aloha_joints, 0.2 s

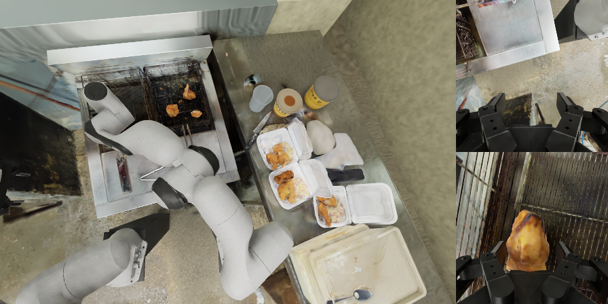R joints 37 71 13 -53 -12 140 -21, 607 349 9, 17 25 -95, 41 -90 -16, 67. L joints 26 -49 10 -154 8 106 78, 236 428 326, 0 0 -100, -100 4 0, 66. Camera 186 -65 965, 22 -16 -96, -5 -99 15
[0.455, -0.855, 0.171, -2.695, 0.131, 1.842, 1.353, 0.78, 0.643, 1.236, 0.226, -0.929, -0.207, 2.451, -0.373, 0.79]

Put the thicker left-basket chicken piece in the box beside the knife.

[0.455, -0.855, 0.171, -2.695, 0.131, 1.842, 1.353, 0.78, 0.639, 1.253, 0.236, -0.893, -0.204, 2.437, -0.391, 0.57]
